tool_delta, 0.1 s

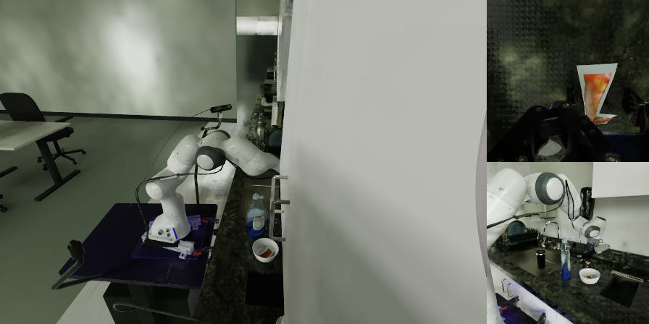R 314 882 879, 8 95 30, -96 0 27, 52. Camera 902, 0 47 88, 100 0 0

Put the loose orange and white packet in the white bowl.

R498498504500500500501
